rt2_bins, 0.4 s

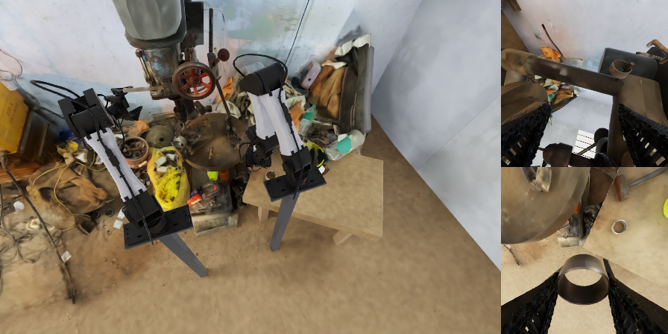R 224 -173 314, 27 12 -96, -21 -96 -18, 62. L 582 248 527, 72 -68 -17, 25 2 97, 93. Camera -341 49 1240, 51 -18 -84, -33 -94 0

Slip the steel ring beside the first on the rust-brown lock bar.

0 125 154 150 137 113 129 197 94 123 118 128 146 109 0
